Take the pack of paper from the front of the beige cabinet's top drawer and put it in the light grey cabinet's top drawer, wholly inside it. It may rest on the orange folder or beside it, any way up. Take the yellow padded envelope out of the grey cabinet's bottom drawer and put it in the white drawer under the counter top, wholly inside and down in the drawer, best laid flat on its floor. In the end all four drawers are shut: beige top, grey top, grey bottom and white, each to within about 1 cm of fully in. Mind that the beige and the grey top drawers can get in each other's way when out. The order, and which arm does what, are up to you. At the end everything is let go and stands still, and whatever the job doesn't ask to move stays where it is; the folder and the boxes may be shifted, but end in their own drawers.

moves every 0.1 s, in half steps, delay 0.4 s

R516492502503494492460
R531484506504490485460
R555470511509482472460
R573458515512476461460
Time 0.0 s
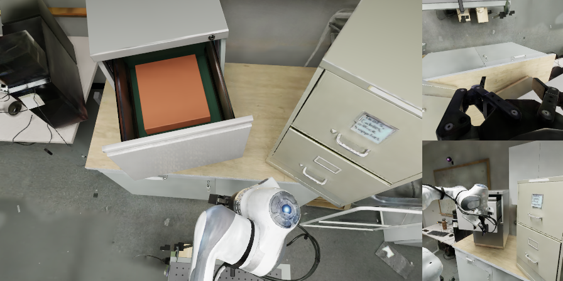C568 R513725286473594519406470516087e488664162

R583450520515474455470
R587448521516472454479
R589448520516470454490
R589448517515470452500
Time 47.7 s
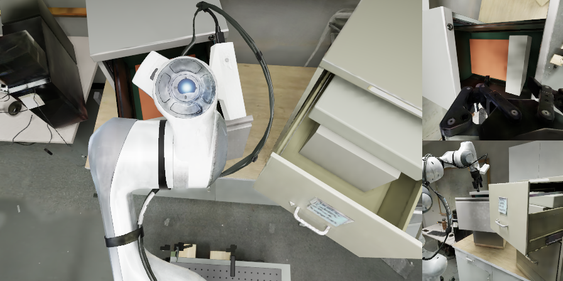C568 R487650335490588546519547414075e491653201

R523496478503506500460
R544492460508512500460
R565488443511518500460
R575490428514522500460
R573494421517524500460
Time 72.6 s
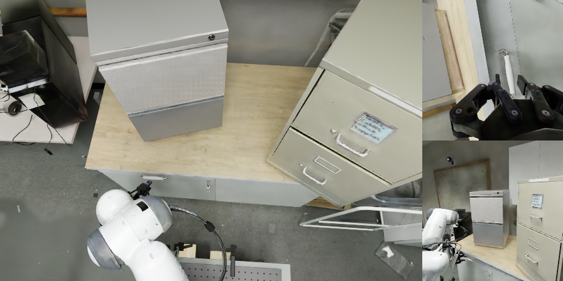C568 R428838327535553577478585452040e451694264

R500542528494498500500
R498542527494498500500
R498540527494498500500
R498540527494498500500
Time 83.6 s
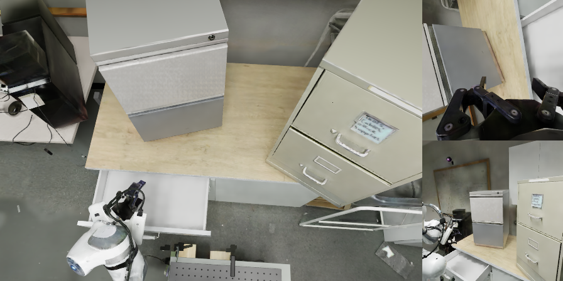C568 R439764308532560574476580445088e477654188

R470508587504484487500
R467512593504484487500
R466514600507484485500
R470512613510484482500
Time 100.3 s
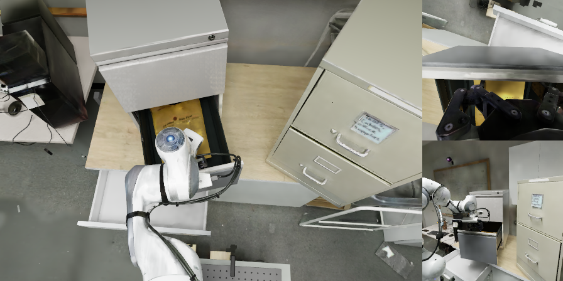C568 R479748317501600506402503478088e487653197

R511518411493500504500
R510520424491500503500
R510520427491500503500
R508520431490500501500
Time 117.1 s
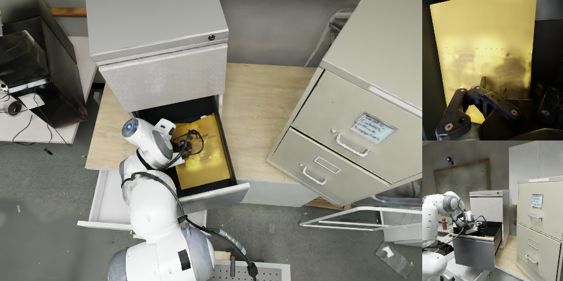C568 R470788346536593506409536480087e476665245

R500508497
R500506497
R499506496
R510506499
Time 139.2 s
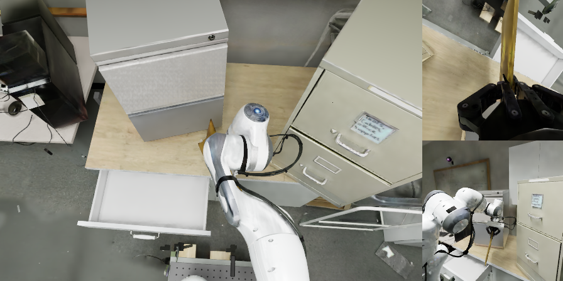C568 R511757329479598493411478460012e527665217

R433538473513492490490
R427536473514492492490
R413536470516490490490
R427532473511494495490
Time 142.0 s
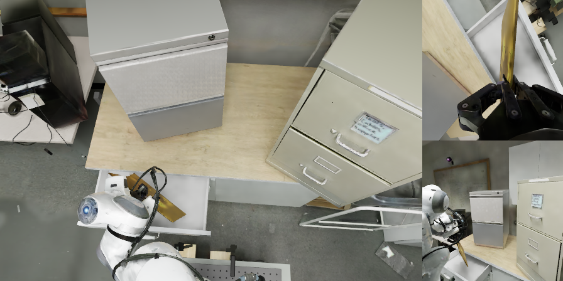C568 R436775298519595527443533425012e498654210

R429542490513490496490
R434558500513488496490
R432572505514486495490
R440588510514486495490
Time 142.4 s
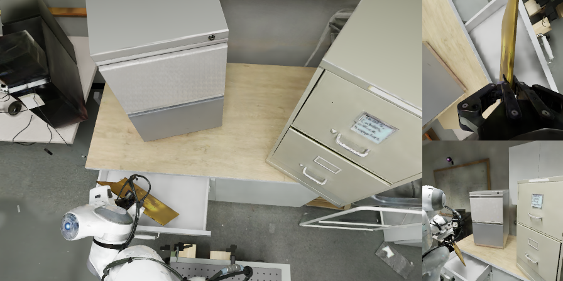C568 R426778294521592533450539423012e490653212

R449592516513488496490
R460586519511490497490
R469574519508492500490
R474552514507494502490
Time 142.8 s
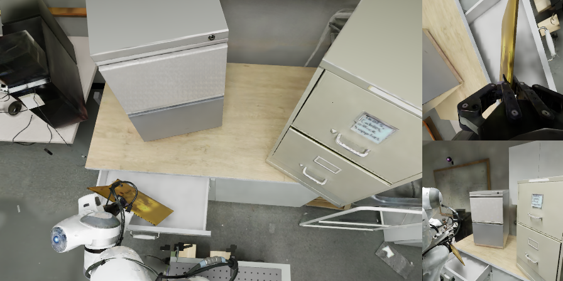C568 R418785293523589540458546422012e479654214

R477542511506496503490
R480534508504496504490
R480530505504496504490
R483528503503498506490
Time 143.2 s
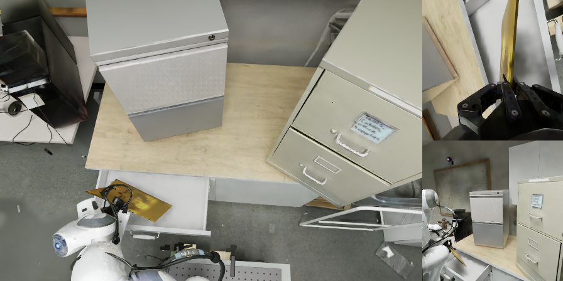C568 R413796296524586546465552422012e465657218

R484526501503498506490
R486526500503498506490
R487524501503498506490
R487524501503498506490e483510511
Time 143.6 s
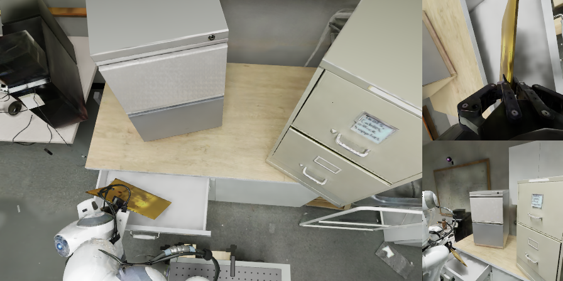C568 R412801298524584548468554422012e458659220

R489518500503500506490
R490512498501502507490
R494508497501502507490
R494504497500502508490
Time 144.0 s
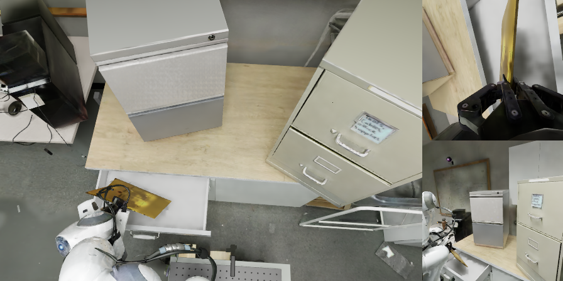C568 R411804299523584550469555422012e455661221

R496504496498502507490
R497504494498502507490
R499504496500502506490
R500504494
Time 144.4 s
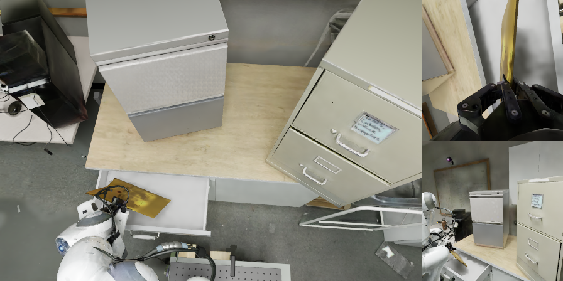C568 R410805299523583551470556423012e454662222

R503504494
R503504494
R504502496
R504500496
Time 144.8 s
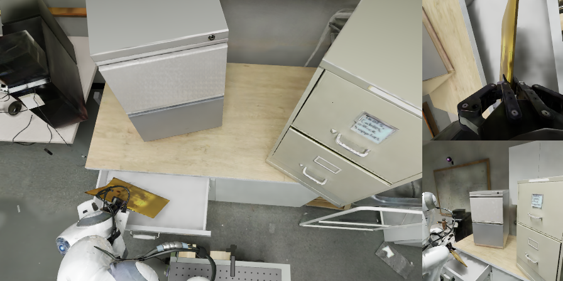C568 R409805299521583551468555423012e454662222

R503500497
hold
hold
hold
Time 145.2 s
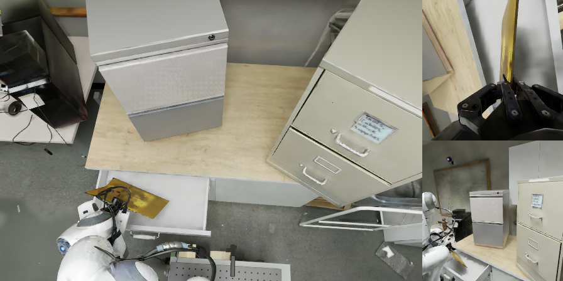C568 R409806299521584551467555423012e453662222

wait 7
R501516513509496497490
R502536528514492495490
R504560541521488490490
R502578551527486488490
R496586565530484488490
R492586575531484489490
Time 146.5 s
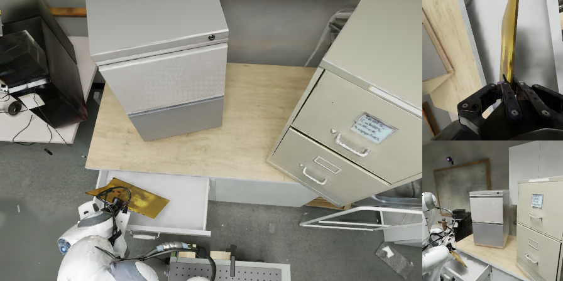C568 R410806299521583553468556424012e452662222

R493584585531482489490
R497580589531480489490
R493558571526486492490
R493552568524488493490
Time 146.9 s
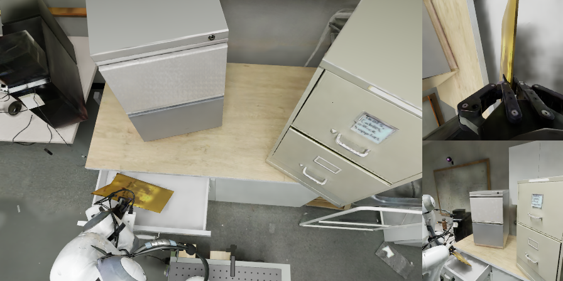C568 R413814305520575563476566429012e444668224

R490542565524488493490
R492536564526486495490
R492530555521490496490e462554515
R491528548518490496490e467550515
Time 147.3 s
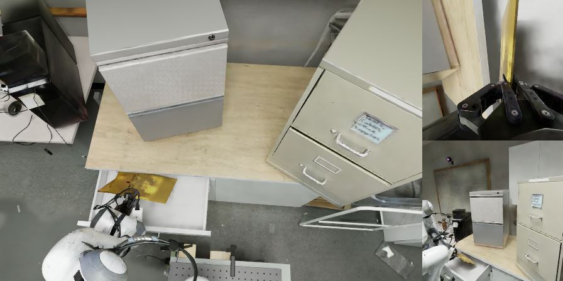C568 R416825314517567573484575435012e432678227

R491524542516492496490
R491522539514494497490
R492522535513494499490
R491520534513494499490
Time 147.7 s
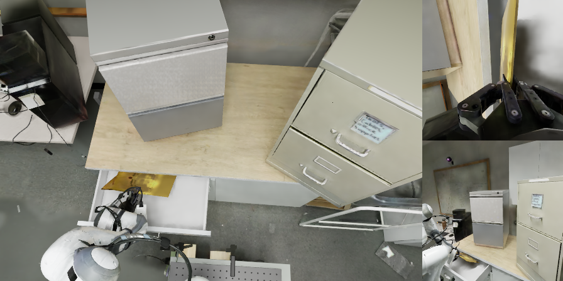C568 R417829320515560579489580441012e426685229

R491520531513494499490
R491520531511496500490
R491520528510496499490
R490516524508496500490
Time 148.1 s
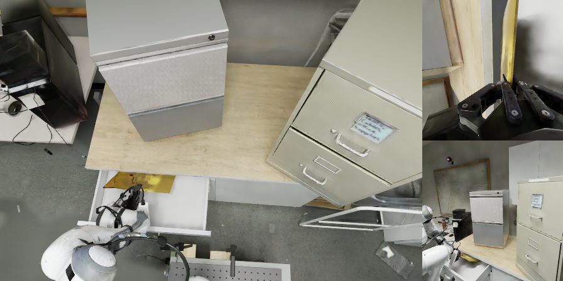C568 R417832324513557581492582444012e424689230

R488512520508496500490
R487510515507498499490
R487508513507498499490
R487508513506498500490
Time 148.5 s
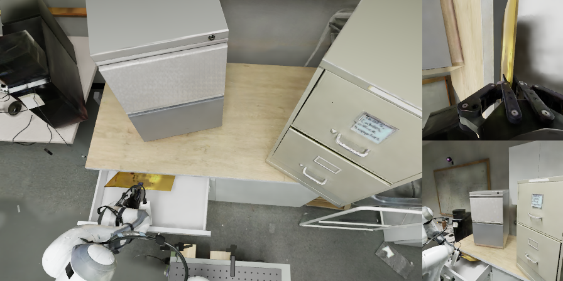C568 R418833326512555583493584446012e422692231

R487508513506498500490
R491508511
R494508508
R497504506
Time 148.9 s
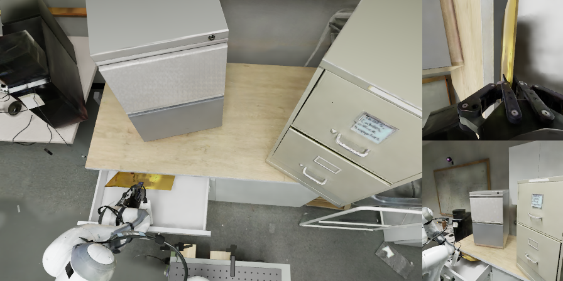C568 R418834327511554583493584446012e422693231

hold
hold
hold
hold
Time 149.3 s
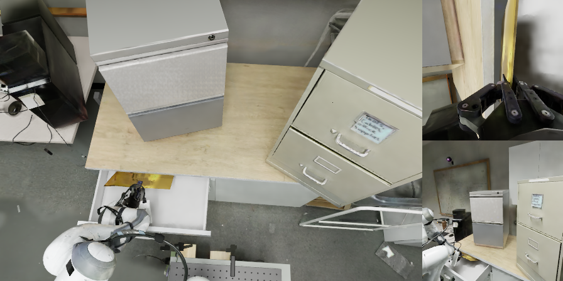C568 R417835328511552585494585448012e422694232

hold
R501512499494500500540
R500524497487500501540
R499536496482502501540
R499546493477502502540
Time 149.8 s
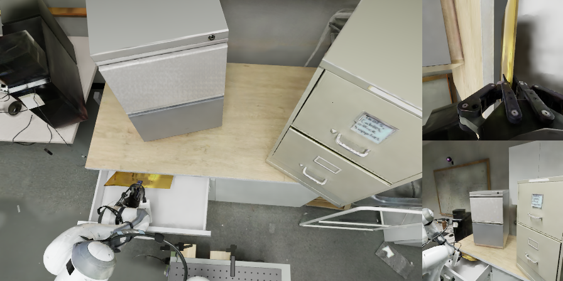C568 R416835328510552585494585448012e421695233

R500552492475500502540
R499556490473498501534
R499558487472500502525
R496558487472500502516
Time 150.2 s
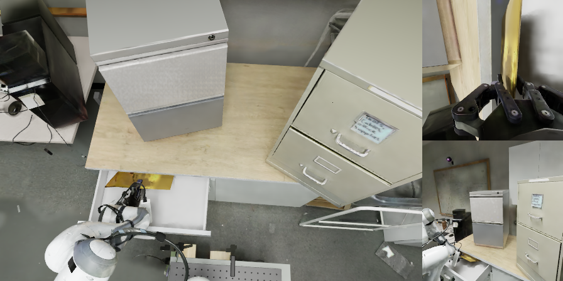C568 R416837328510555583493584446036e422695234

R496556487473498501507
R495552489475498500500
R496546490477498500500
R494536491483496500500e508516526
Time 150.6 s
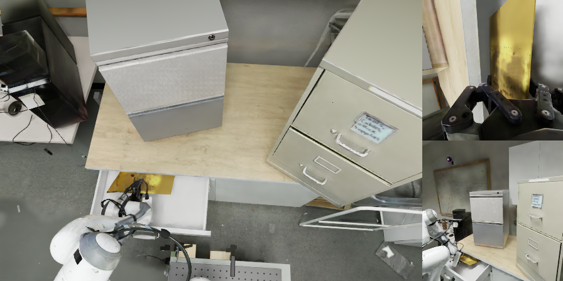C568 R417843327510563577491577437071e423697239

R493532490484496498500
R495530489484496498500
R496530487484498498500
R496532487483498500500
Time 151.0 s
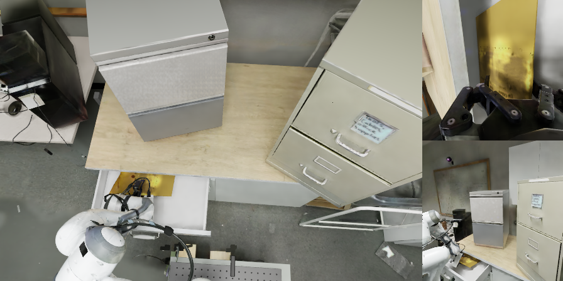C568 R417848327509570571489571431075e424700243

R497530489484498498500
R496524490487496498500
R496518490489496497500
R496514490490496498500
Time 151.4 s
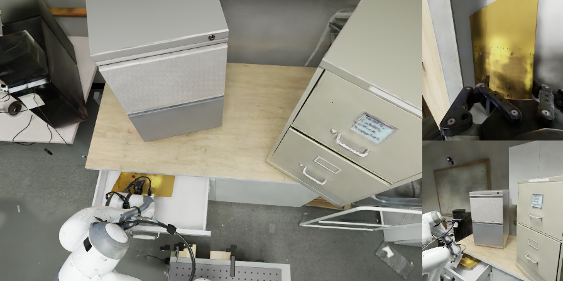C568 R417851326508573568489569428075e425701245

R496512490490496498500
R496512490492498497500
R497510491493498498500
R499506496
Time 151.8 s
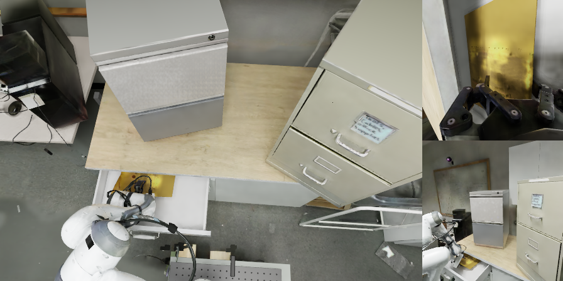C568 R417853326508574566489567426075e425702247

R501504499
hold
hold
hold
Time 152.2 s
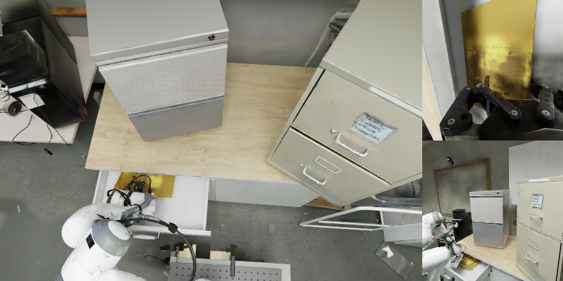C568 R416854325508577564490564424075e425703247

hold
R499494482497502500500
R499492465492502500500
R498464446492506500500
R498434435494508500500
R500396431500510500500
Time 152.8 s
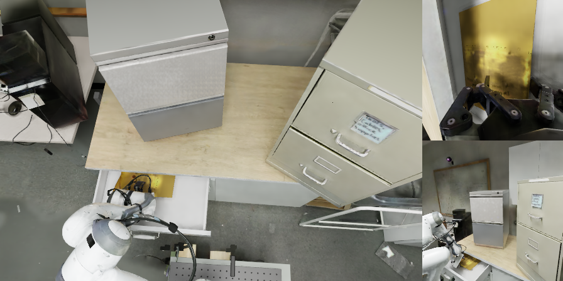C568 R416855325508577563491563423075e425703247

R503368428501512499500
R507366432501512499500e552370427
R514376437501512499500e563376439
R523412449501508499500
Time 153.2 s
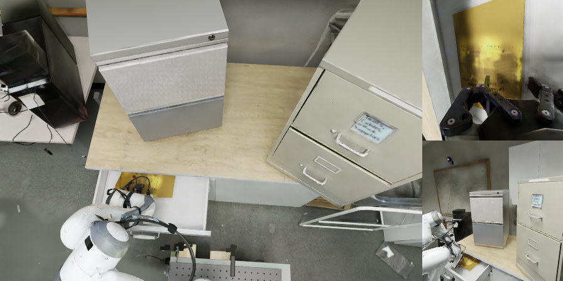C568 R415853320509580559488560421075e425700245

R533442465503506497500
R532466475504504496500
R527480482504504496500
R523484486506504494500
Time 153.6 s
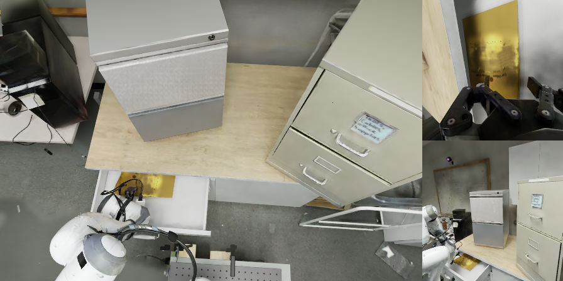C568 R411838314511581558484559421075e428688237

R520484489506504494500
R514484489504502496500
R507486490
R503490494
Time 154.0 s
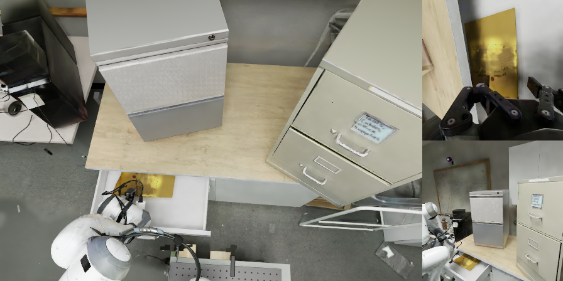C568 R413834312511581557482559421075e432682235

R501496499
hold
R499502504
R499504504
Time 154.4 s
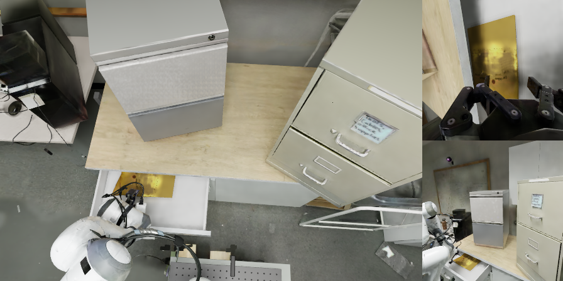C568 R415832310514580559483560422075e433681234

R499504504
R492490480503502500460
R487474457504504499460
R477452419507504499460
R471432389507506499460
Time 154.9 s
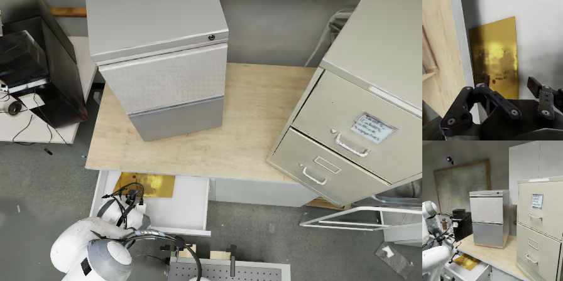C568 R415832310514580559483561422075e433680233

R472432382507506499460
R478436388507504499460
R485446398507504499467
R493462432506504500477
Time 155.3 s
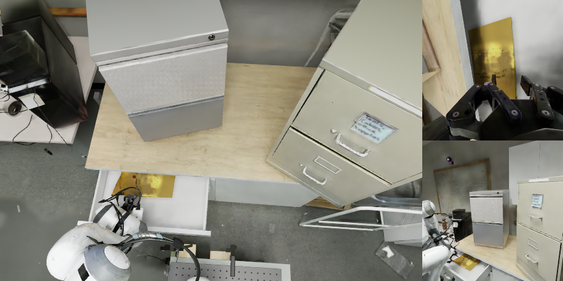C568 R413829304516578561481563424048e434677229

R490488438506502500486
R485510436506502500500
R479526426506504500500
R473548426508504500500
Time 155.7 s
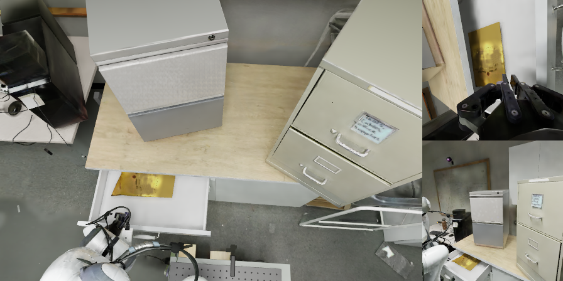C568 R409821288518575563480566427009e439670219

R470566432510504502500
R471582442510502502500e420564483
R472568466508502503500e432556493
R472580485511502503500
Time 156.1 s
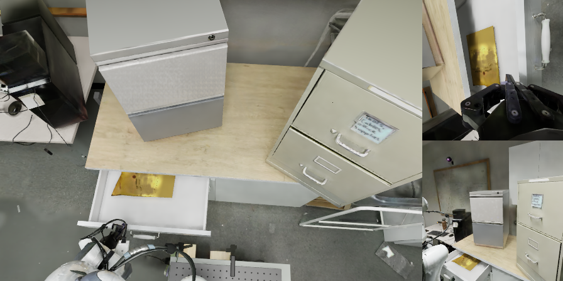C568 R407821277520574565481567429000e439669215

R472590497513502502500
R472604500516502502500
R470588501513500502500
R473596509514500503500
